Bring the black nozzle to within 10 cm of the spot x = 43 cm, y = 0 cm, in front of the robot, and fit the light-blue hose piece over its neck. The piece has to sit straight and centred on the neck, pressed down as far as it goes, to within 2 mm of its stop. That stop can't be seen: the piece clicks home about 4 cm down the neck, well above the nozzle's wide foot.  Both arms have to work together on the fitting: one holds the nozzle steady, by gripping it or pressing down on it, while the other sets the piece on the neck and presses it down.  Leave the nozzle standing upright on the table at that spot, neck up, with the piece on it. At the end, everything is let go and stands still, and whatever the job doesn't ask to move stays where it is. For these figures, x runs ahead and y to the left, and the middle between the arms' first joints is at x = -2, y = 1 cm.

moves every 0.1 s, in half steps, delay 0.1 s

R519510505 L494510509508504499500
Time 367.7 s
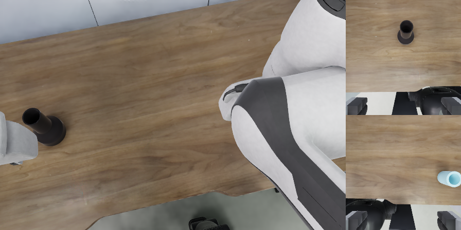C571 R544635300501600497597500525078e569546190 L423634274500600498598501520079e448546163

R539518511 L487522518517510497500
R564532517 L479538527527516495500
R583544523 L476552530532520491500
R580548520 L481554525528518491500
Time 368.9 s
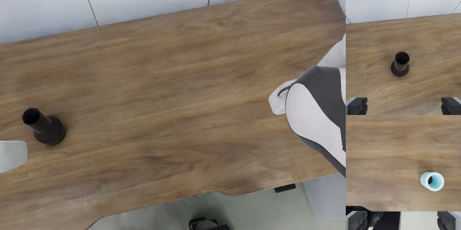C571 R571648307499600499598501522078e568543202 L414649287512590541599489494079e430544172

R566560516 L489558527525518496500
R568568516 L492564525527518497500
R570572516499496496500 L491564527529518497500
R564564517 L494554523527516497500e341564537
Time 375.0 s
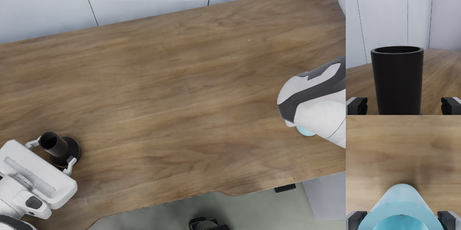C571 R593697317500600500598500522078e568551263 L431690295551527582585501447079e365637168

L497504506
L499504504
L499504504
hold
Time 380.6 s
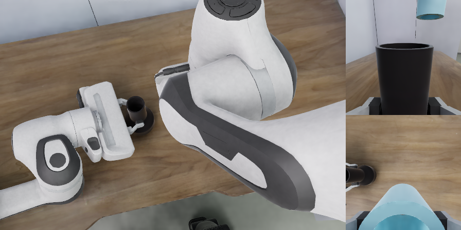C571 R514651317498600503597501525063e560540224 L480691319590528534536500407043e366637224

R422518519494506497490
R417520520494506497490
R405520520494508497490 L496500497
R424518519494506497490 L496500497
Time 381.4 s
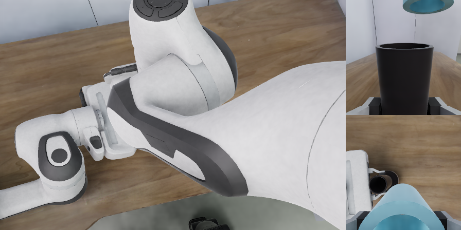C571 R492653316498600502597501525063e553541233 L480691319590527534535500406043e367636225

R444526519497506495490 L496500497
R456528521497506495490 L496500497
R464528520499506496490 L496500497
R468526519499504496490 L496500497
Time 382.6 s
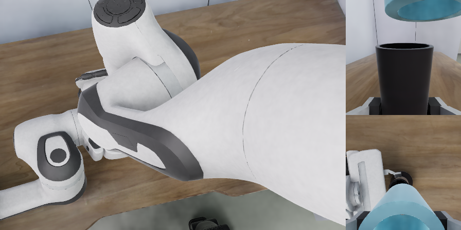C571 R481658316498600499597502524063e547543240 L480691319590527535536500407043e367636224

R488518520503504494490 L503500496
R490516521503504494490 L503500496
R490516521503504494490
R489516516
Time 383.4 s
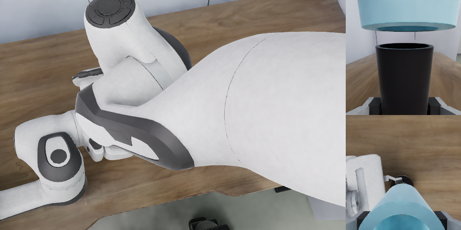C571 R479661318500600500598500522063e545545244 L480691319590527534536500407043e367636224

R504492499
R506492499
R506494499
R507494497
R507494497
R505494497
R505494495
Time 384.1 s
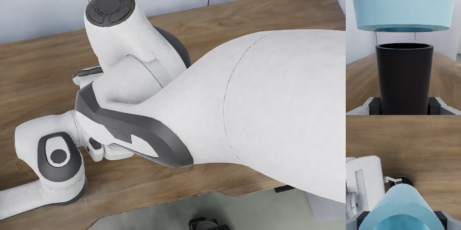C571 R479661319500600500598500522063e545545245 L480691319590527534536500407043e367636224

R505496495
R505498495
R505500495
R505502495
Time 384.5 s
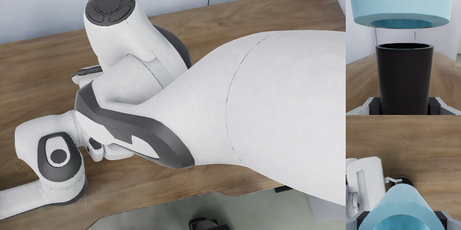C571 R479660319500600501598500522063e545545244 L480691319590527534536500407043e367636224

R505502495
R503502496
hold
hold
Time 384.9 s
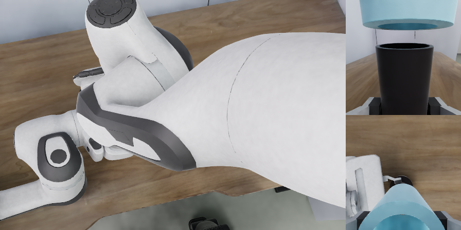C571 R480661318500600500598499522063e545545244 L480691319590527534536500407043e367636224

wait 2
R494502501
R490506500
R490508500
R492512501
R493514503
R493516503
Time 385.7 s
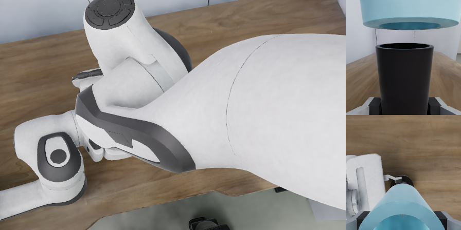C571 R479661318501600500597499523063e545545244 L480691319590527534536500407043e367636224

R493518503
R493520505
R493520505
R491520507
R491520507
R490520508
R490520508
R488522508
R488522508
R488522508
R488522508
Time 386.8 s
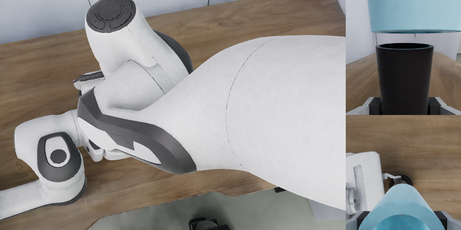C571 R480662317501600500597499523063e545545244 L480691319590527534536500407043e367636224

R488522508
R490522508
R491518507
R493510505
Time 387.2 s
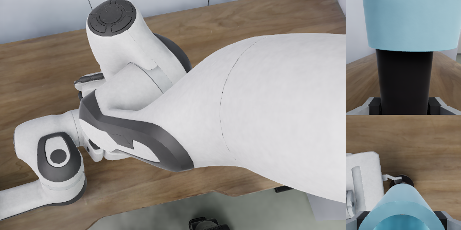C571 R479664318500600501597500522063e545545245 L480691319590527534536500407043e367636224

R495508505
R495508503
R495508503
R495508503
R495508503
R495508503
R495508503
R498508502
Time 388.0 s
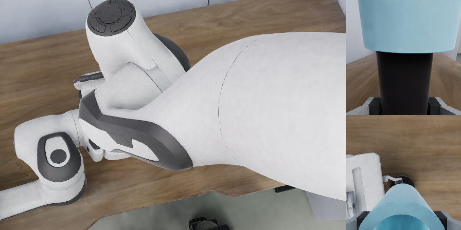C571 R479664318500600501598500522063e544546246 L480691319590527534536500407043e367636224

R500506500
hold
R500490498
R500484498
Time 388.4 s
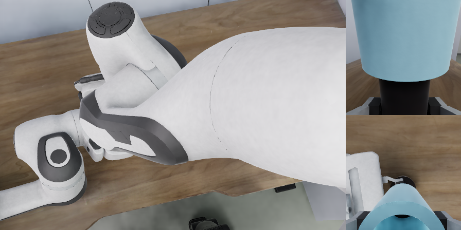C571 R478667318500600500598500522063e543547248 L480691319590527534536500407043e367636225

R500484498
R502484498
R502486498
R503486496
R503506496 L500502500
R503524496
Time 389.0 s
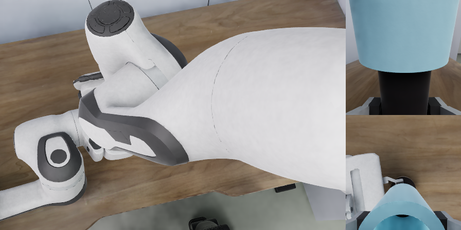C571 R478665319500600500598500522063e543546247 L480691319590527535536500407043e367636225

R502534498 L502502498
R502542498
R502548500
R502546500
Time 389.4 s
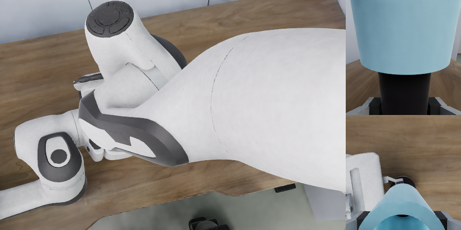C571 R478667318501600500598499522063e543547248 L480691319590527534536500407043e367636225

R500544500
R500542500
R500540500
R500538500
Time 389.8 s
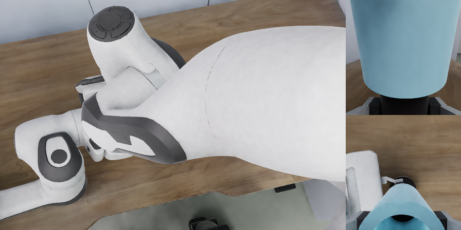C571 R478670318501600500598499522063e542548249 L480691319590527534536500407043e367636225

R500536500
R500536500
R500534500
R500534500
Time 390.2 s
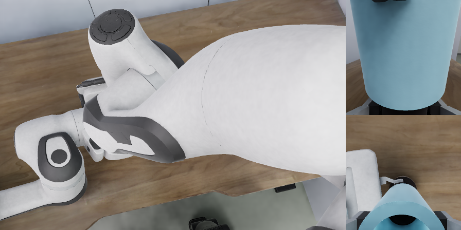C571 R478671318501600500598499522063e541548250 L480691319590527534536500407043e367636225

R500532500
R500532500
R500530500
R500528500
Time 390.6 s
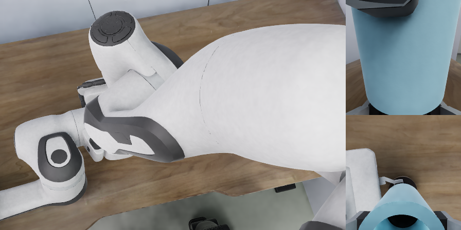C571 R478672318501600500598499522063e541548251 L480691319590527534536500407043e367636225

R500528500
R500526500
R500524500
R500520498
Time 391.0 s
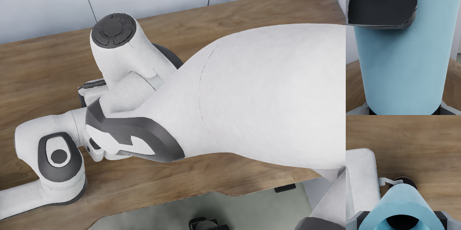C571 R478673318501600501598499522063e541549252 L480691319590527534536500407043e367636225

R500518500
R500514500
R500500500 L500500500
hold
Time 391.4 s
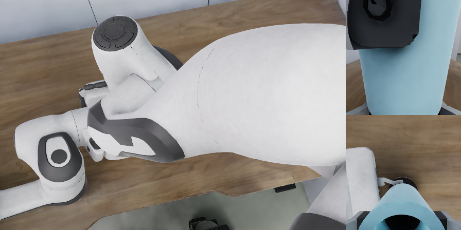C571 R478674318500600501598500522063e541549252 L480691319590527534536500407043e367636225

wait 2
R500496500
R500492500
R500492500500500500516 L500500500500500500536
R500492500500500500516 L500500500500500500536
R500492500500500500516 L500500500500500500535
R500492500 L500496502502500500514
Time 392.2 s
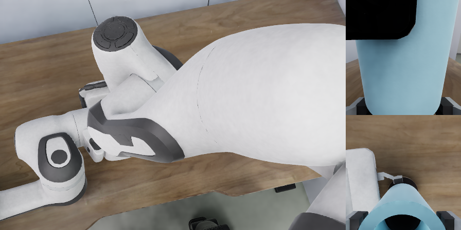C571 R478675318500600500598500522080e541549252 L480692318590528534535499406079e367636225

R500488502 L501490506
R500488502 L501490506
R500488502 L501490506
R500488502 L501492504
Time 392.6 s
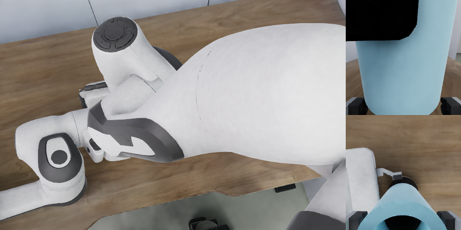C571 R478675318500600500598500522077e540549252 L480692318590528534535500406077e367636225

R500488502 L500494502
R500468500 L485494495
R502450500 L468490486
R503434496 L449486479
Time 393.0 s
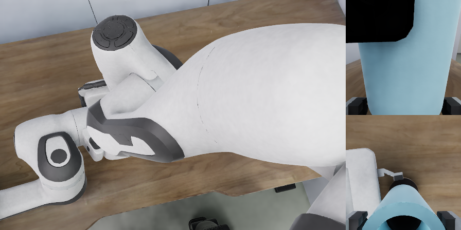C571 R478672319500600502598500522077e541548251 L480691319590527534536500407077e366636223

R505428495 L436480473
R504430490 L435478466
R502442488 L443478464
R500460488494500501500 L461482465
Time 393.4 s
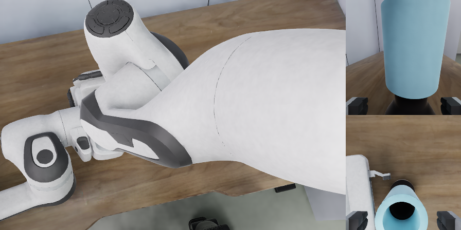C571 R478662320501600504598499522077e544546246 L471689318590527535536500407077e364634218

R500472488494498501500 L471484469
R500478488492498501500 L478486472
R498480487492498501500 L480488474
R498480489492498501500 L480488476
